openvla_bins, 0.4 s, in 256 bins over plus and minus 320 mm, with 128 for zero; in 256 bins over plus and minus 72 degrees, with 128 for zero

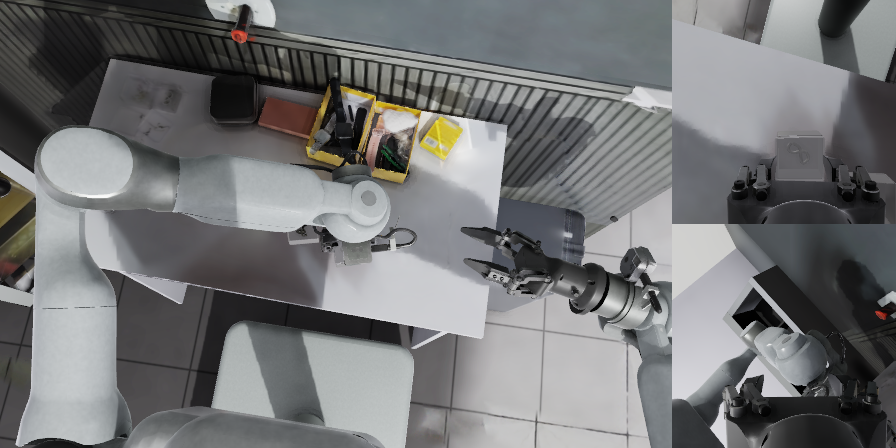R 184 31 812, -95 -32 -8, 12 -55 83, 75. L 23 45 1098, 0 26 96, -99 12 -3, 54. Camera 1113, 0 -27 -96

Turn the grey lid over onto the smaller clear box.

128 128 128 128 128 128 213 128 128 129 128 128 128 194
